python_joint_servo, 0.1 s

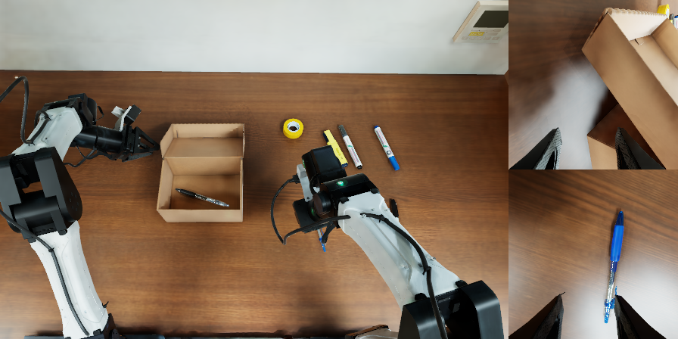R joints 17 88 56 -48 0 -1, 284 -163 83, 18 7 -98, 30 -95 -1, 38. L joints 14 142 112 -67 51 21, 468 231 48, 11 -78 -61, -8 -62 78, 40. Camera 44 -31 835, 43 0 -90, 1 -100 1
right.servo_j([0.294, 1.533, 0.980, -0.834, -0.007, -0.025])
right.gripper.move(0.038)
left.servo_j([0.236, 2.480, 1.954, -1.173, 0.899, 0.364])
left.gripper.move(0.040)

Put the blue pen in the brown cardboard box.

right.servo_j([0.268, 1.492, 0.931, -0.808, 0.005, -0.010])
right.gripper.move(0.039)
